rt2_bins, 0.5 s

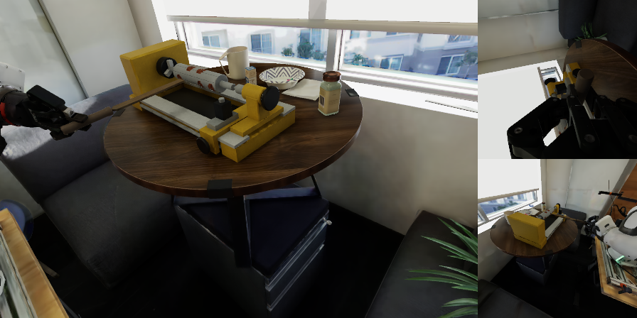R 335 13 127, 51 -83 -23, 1 28 -96, 20. Camera 218 -588 370, 54 59 -60, 67 -73 -11

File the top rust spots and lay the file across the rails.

0 161 124 137 129 130 129 255
